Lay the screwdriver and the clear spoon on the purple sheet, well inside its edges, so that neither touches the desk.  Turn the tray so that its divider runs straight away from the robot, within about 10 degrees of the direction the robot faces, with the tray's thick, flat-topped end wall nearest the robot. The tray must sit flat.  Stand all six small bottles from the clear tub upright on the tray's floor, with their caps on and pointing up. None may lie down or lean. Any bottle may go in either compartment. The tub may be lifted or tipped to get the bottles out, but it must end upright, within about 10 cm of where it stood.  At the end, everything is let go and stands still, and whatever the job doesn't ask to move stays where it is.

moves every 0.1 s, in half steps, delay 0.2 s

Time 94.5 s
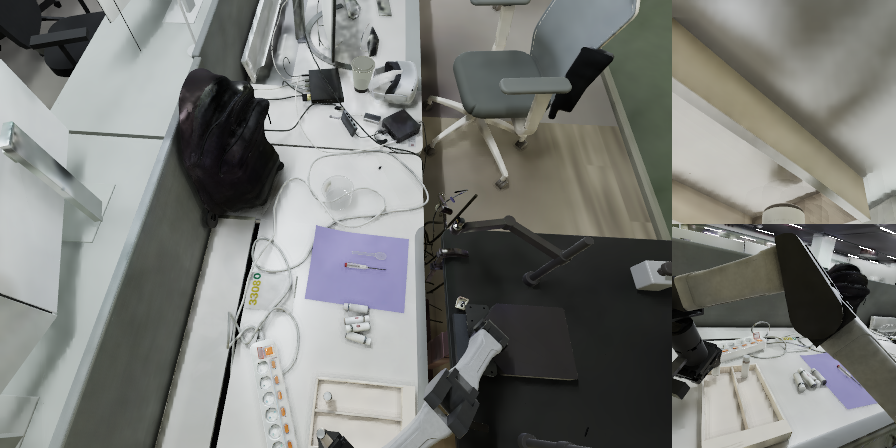C563 R493777234467589531430499428018

R504530516509498495490
R506526515509496495490
R505524513509496495490
R508522514509498495490
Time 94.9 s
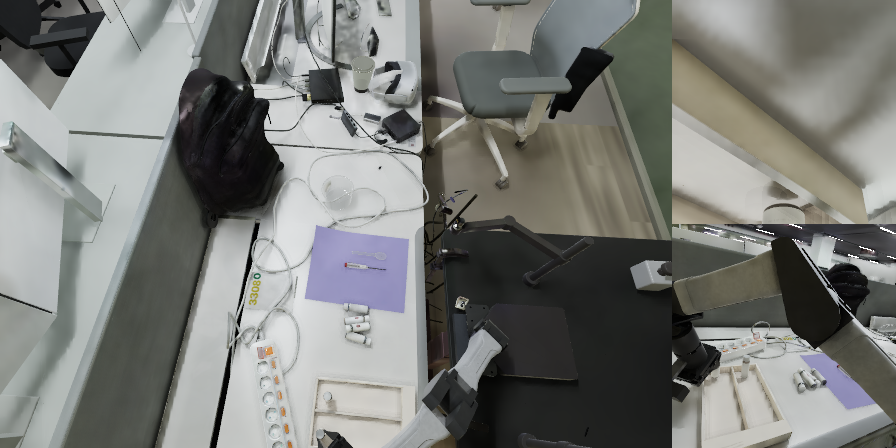C563 R492778234467589531430499428018

R508520514509498495490
R507518512508498498490
R505514509506498499490
R500506504
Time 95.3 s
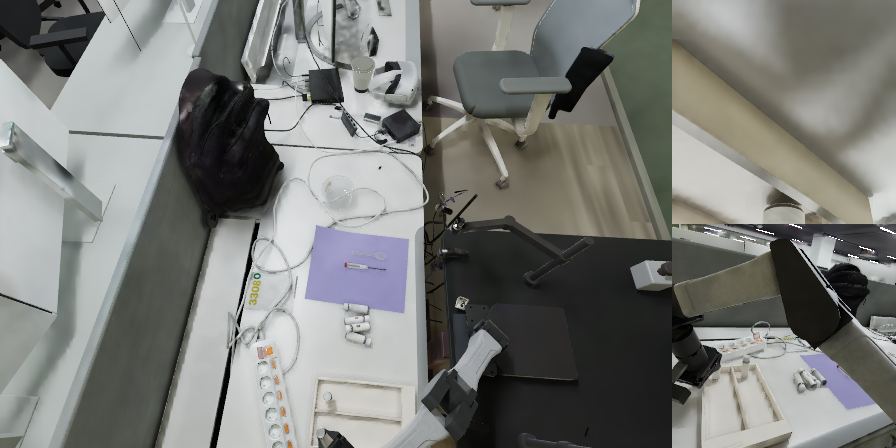C563 R493780234468589531431501428018

R501506502
R501506502
R501504502
R501504502
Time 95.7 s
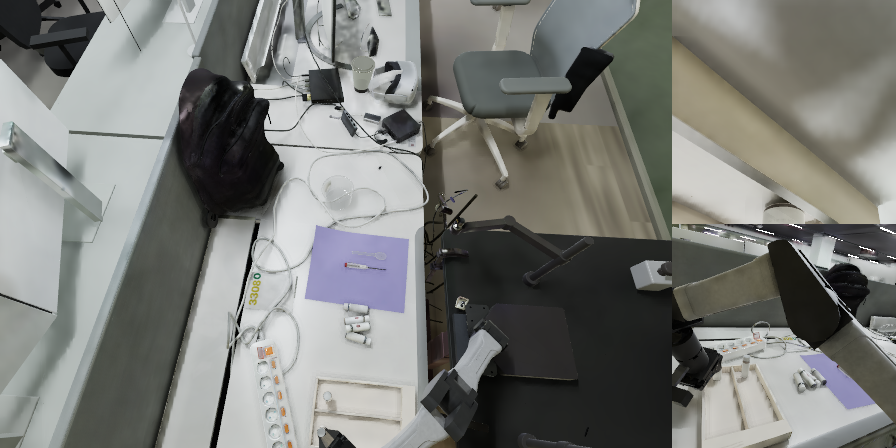C563 R493781235467588533432502427018

R501504502
R501504502
R501504502
R501504502
R501504502
R501504502
R503504501
R503504501
R501504502501500497534
R501504502499500498534
R501504502499500498531
R499494498497500499509
R494486494
R493486495
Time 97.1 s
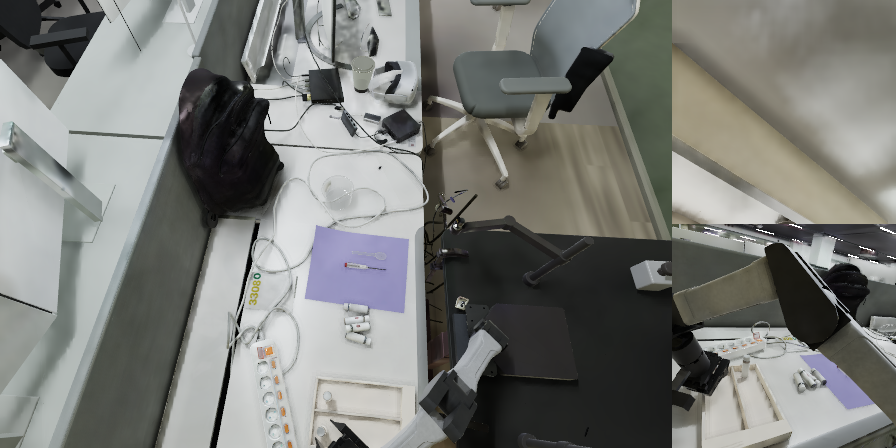C563 R494783236469588535432505427054

R493484495
R493484495
R496484493
R499484489
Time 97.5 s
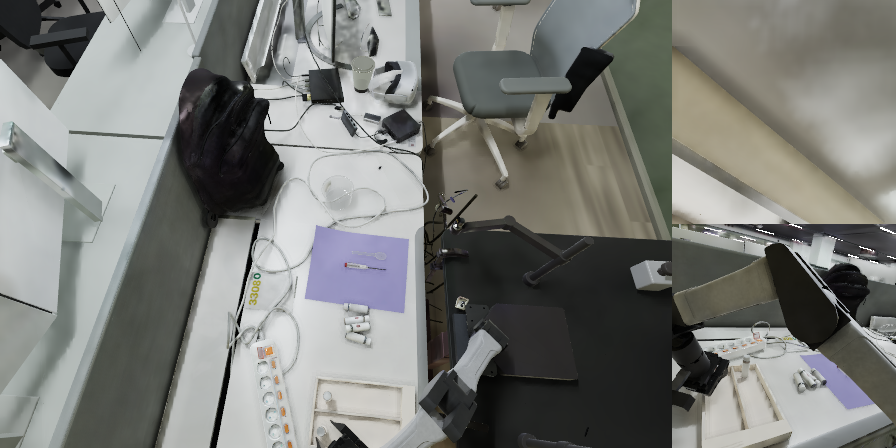C563 R494783236470589535432505427052

R511480478
R523478467
R534464454496502505500
R544450439495502507500
R546424438491506509500
R545408450490512510500
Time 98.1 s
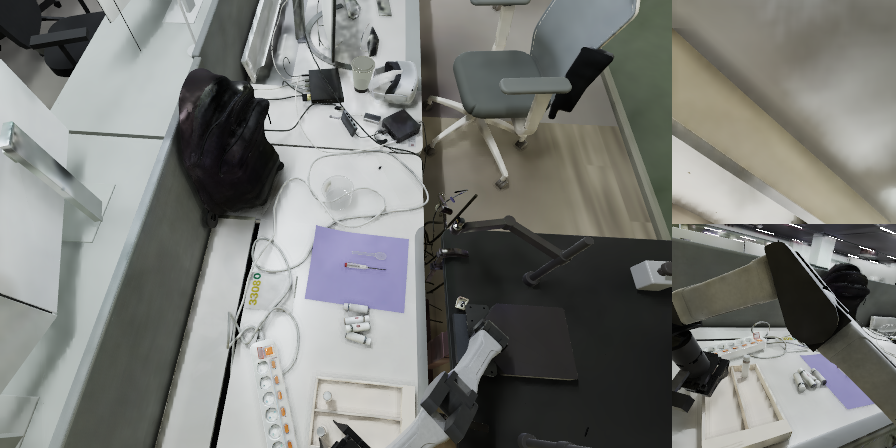C563 R497782235472589536432508427052

R537408497480538513480
R534416536473560517480
R534424577467582518493
R532426608463598520508
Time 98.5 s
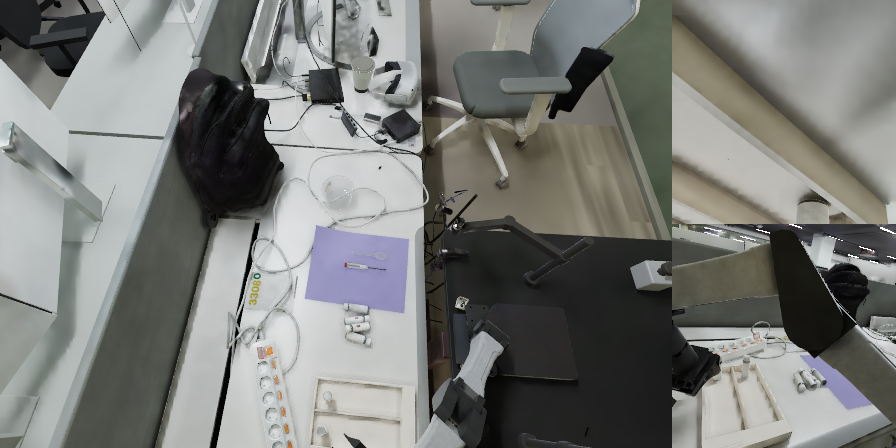C563 R504774230474589538430509430039

R535438629463608520500
R542452630466612517500
R548466624468612516500
R551472616468610516500
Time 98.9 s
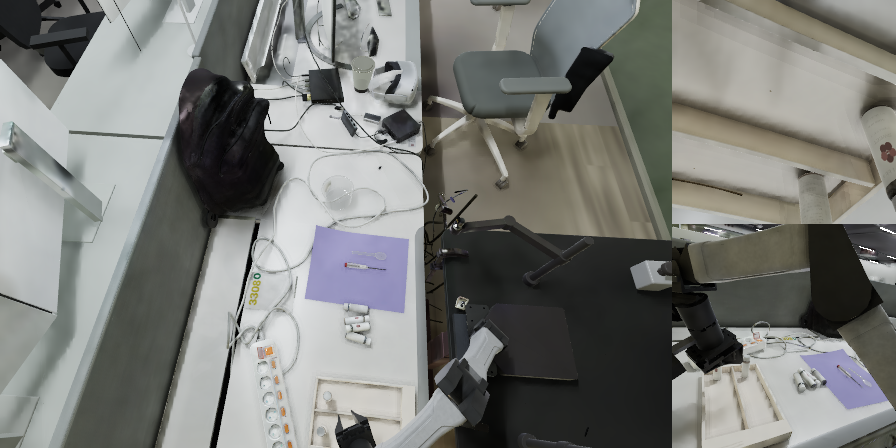C563 R509764248485593534404495472033

R549476612470610517500
R548478611473610517500
R545486610473610517500
R546492607475608516500
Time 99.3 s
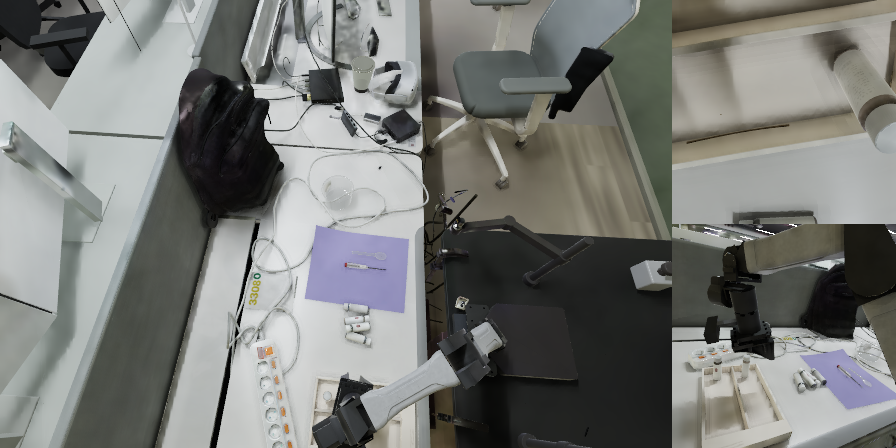C563 R514762270498596527405490529033

R546498607477608515500
R545502605478608514500
R544508604477608513500
R541510603479606512500
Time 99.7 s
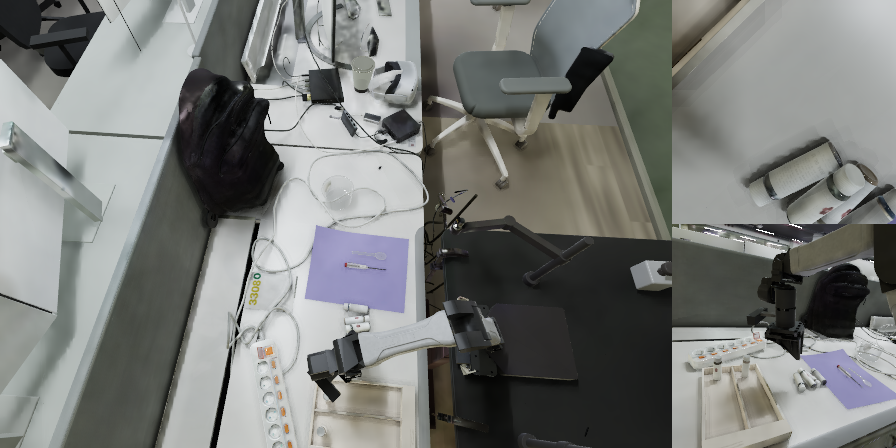C563 R519763291504599516437490577033

R538510593481600511500
R534510582483592511500
R525502548487568510500
R517494523491546509500
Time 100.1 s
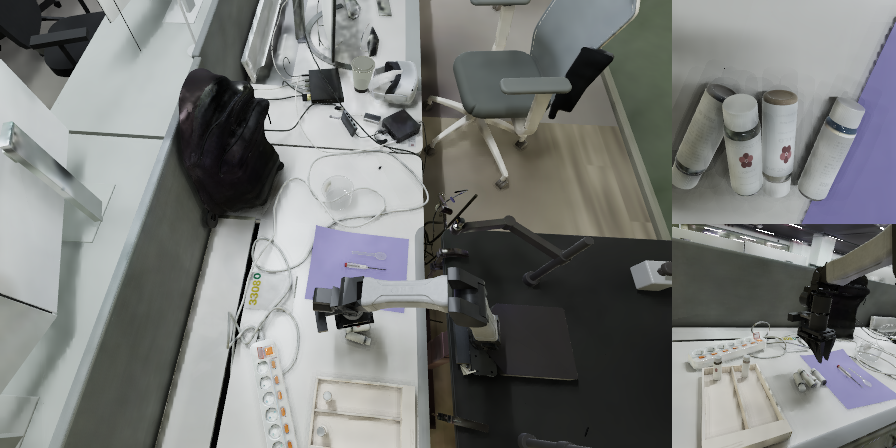C563 R524767312506600504488496599033

R506490499495526507500
R504488486497514506500
R502486487498508505500
R503486489500506504500
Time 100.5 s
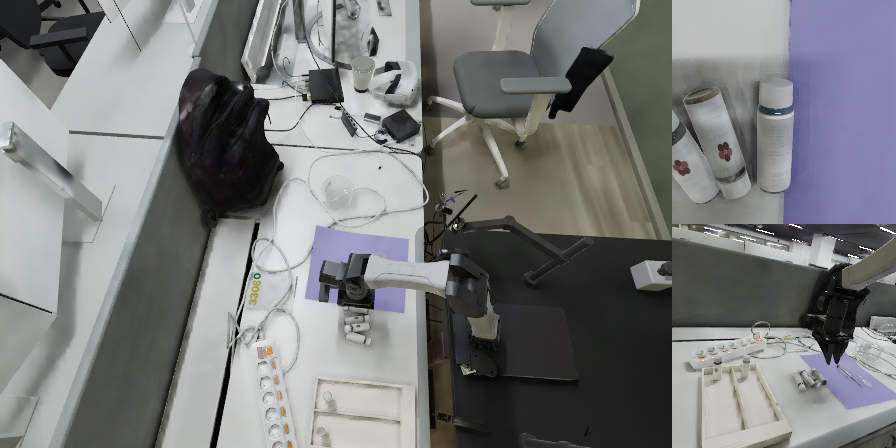C563 R527768319504600499512500599033

R504486491500504504500
R505486493502504503500
R503488494
R502492495
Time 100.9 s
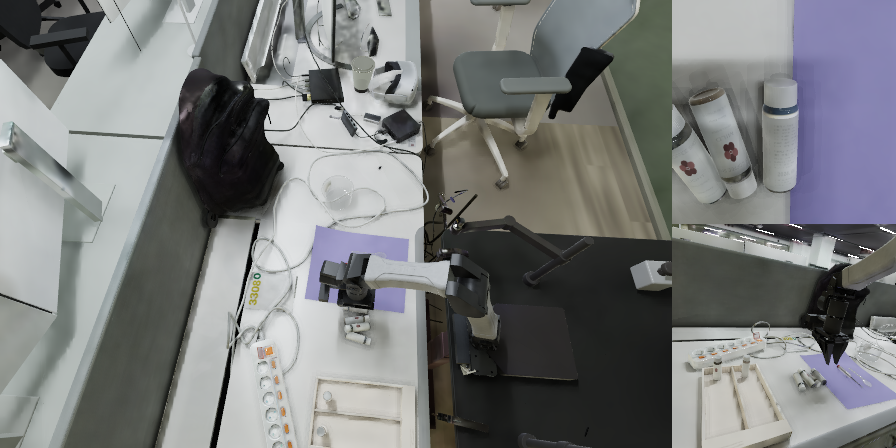C563 R527768318503600498513501599033

R501498497
hold
hold
hold
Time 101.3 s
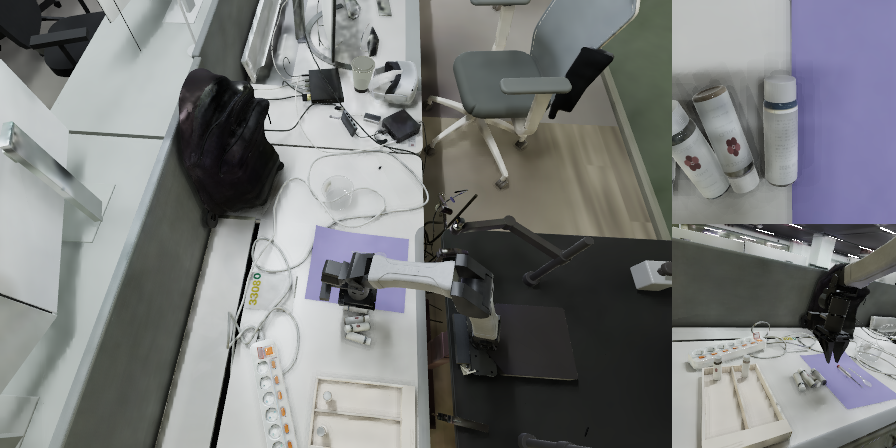C563 R527767318502600499515501599033

R494506501
R489510501500498496500
R465530503498498485500
R442550507495498475500
R422576509496498472500
R427588509496498472500
R448586506499498482500
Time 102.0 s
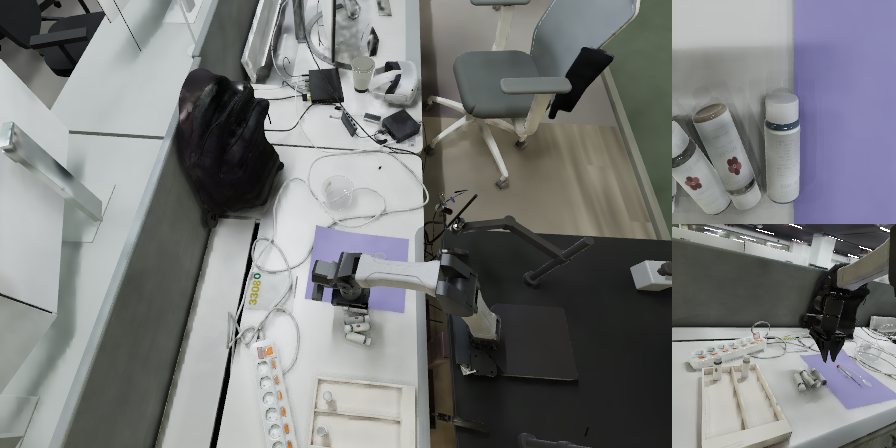C563 R522770318510599496515502599033

R464582506501498490500
R482566505
R485560506
R489546504
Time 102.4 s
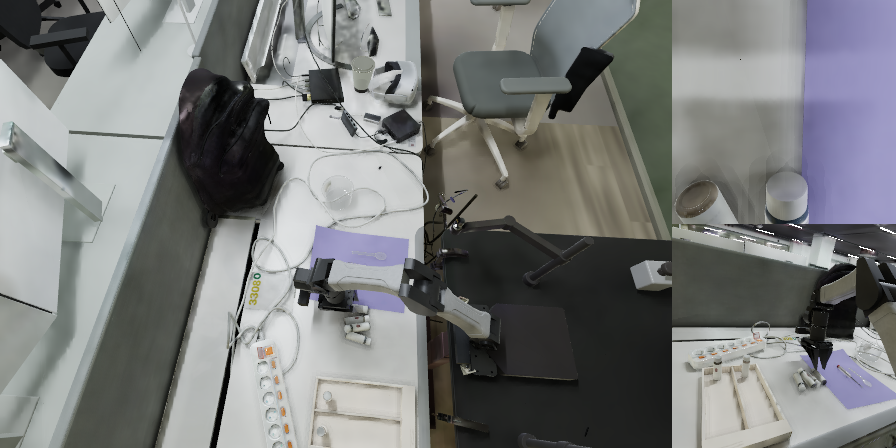C563 R516782318520598494515503599033

R495538503
R501534502
R501532502
R503530501502500495500
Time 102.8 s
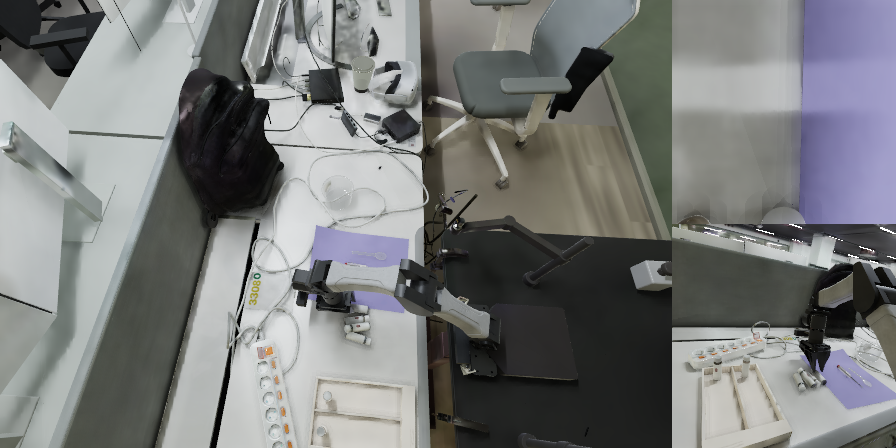C563 R514785319519598495515503599033

R503530501501500493500
R504530500501498493500
R507530501501498493500
R504524500501498493500
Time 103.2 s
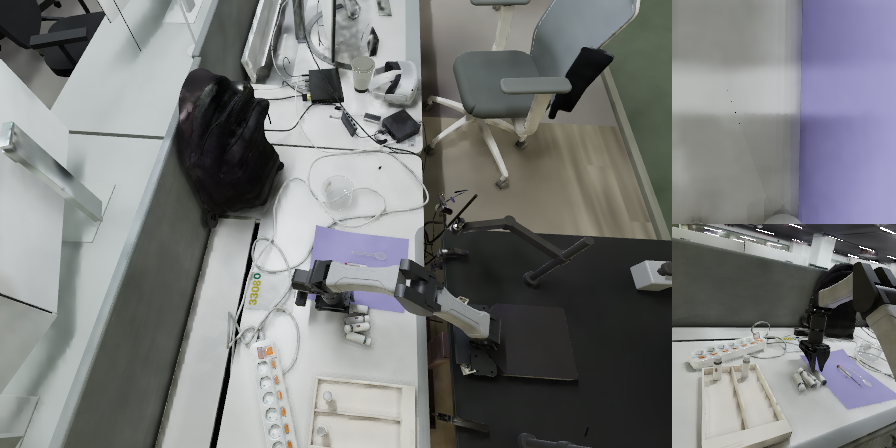C563 R513786319518598495515502599033

R502514499
R496506500
R492498502
R490492503
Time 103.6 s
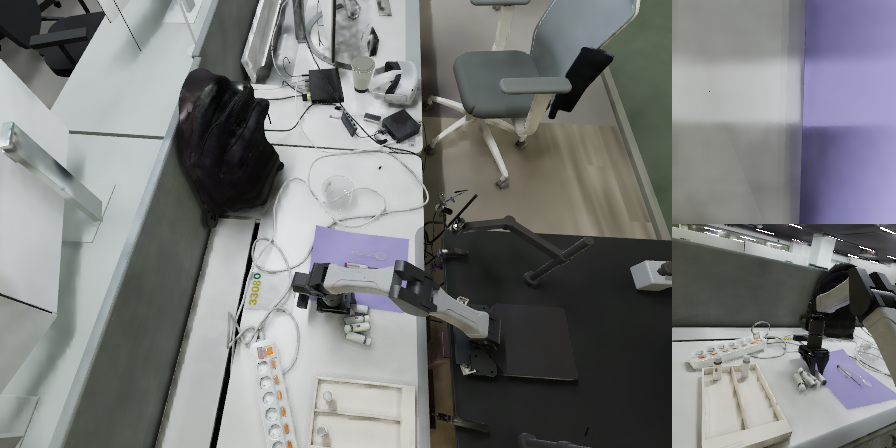C563 R515790319522597495515502599033

R495494503
R498496501
hold
hold
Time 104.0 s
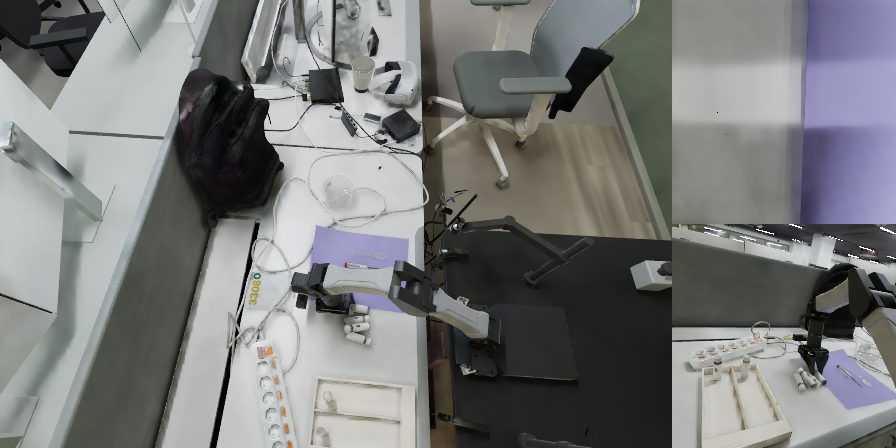C563 R514790319521598495515502599033

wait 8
R500498500501500502467
R500498500501500502467
R500498500500500500480
R500498500500500500481
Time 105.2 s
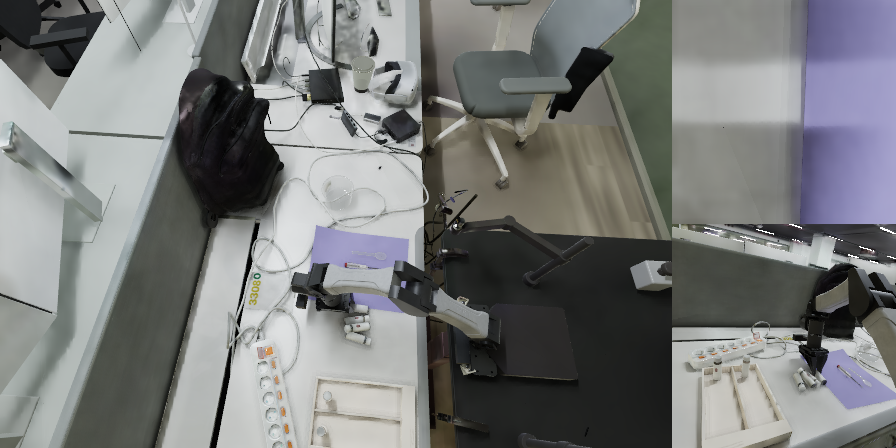C563 R514790319521598495515501599020

R500498500501500502481
hold
hold
R502496499
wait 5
R498496501
hold
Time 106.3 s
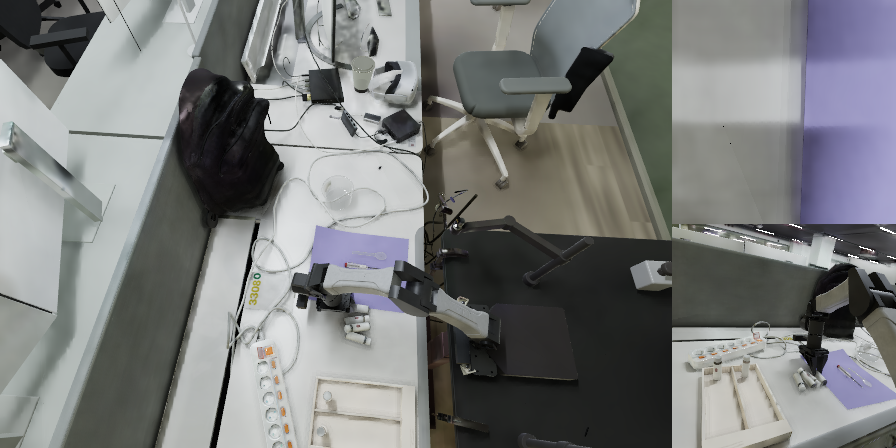C563 R515790319522598495515501599020

hold
hold
hold
hold
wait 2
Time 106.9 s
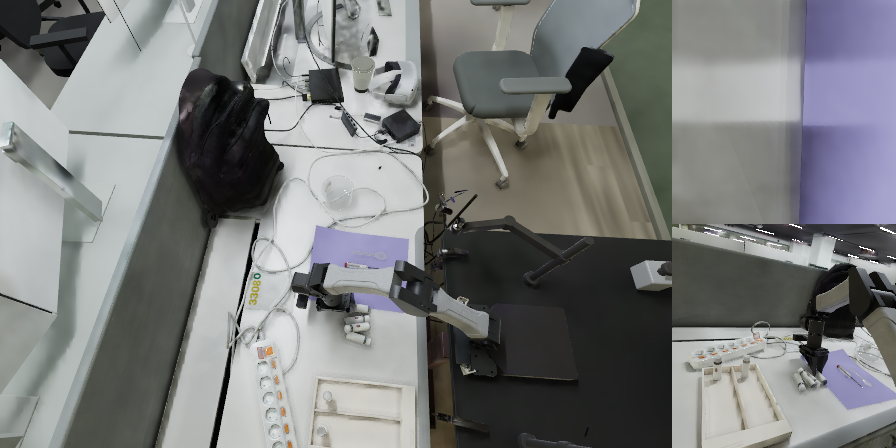C563 R514789319521598496515501599020

R500494500
R500490500
R497468499
R497448499
R491422489502498508490
R478404480506494519490
R471400440513484541490
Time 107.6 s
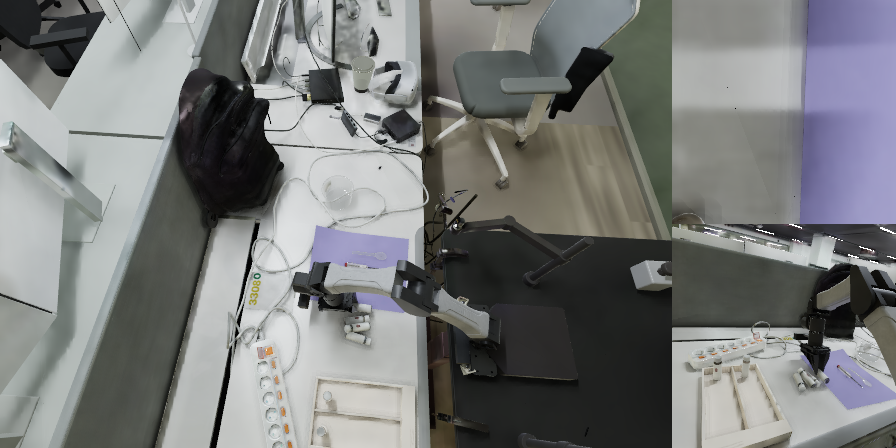C563 R517785318524597495515501599020

R475406406518476554490
R488424363521470562490
R497442342519468567490
R503464336515470572490
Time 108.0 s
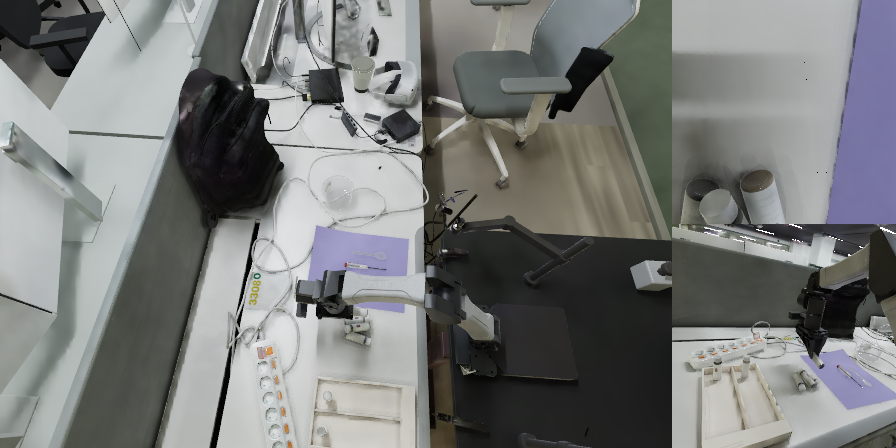C563 R511769308496600505504495600020

R509476339509474573490
R509494344500478573490
R508508347494480572490
R509526351485482568490
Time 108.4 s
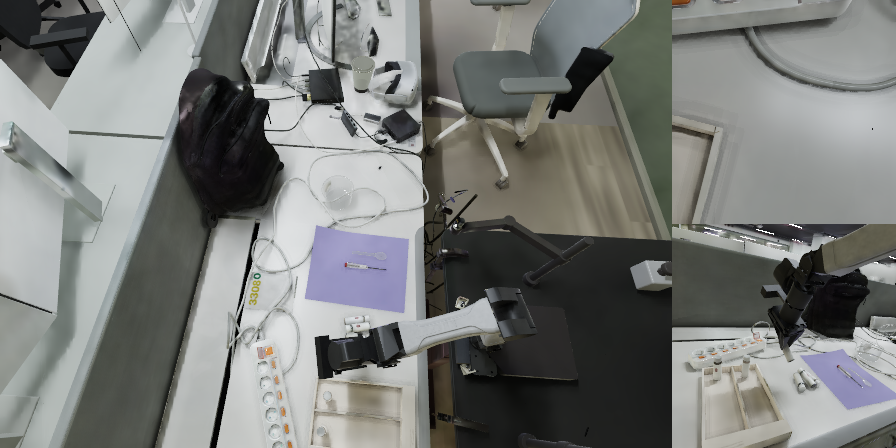C563 R506758277445583503486487598020

R510542353479482565490
R511560372475486553490
R511580388478486542490
R513618429489492517490
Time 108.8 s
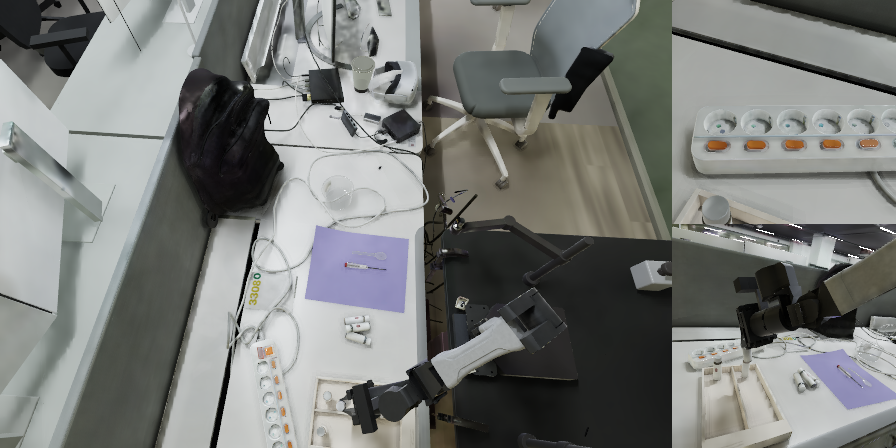C563 R504753246411541481476493597020

R515638462499494503490
R510628490505500493490
R506612503507502492490
R507594508508502489490
